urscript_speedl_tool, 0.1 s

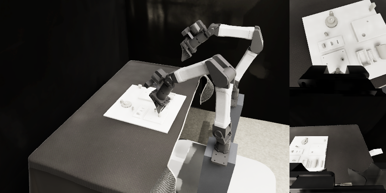R 257 601 1414, -67 68 28, 40 1 92, 74. L 84 767 1063, -36 88 31, 66 0 76, 13. Camera 819, 0 53 85, 100 0 0

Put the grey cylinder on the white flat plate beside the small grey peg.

speedl(in_tool([0.000, 0.000, 0.000, 0.00, 0.00, 0.00]), a=5) # right
rq_move(0) # right
speedl(in_tool([-0.009, 0.000, 0.016, 0.00, 0.00, 0.00]), a=5) # left
rq_move(255) # left
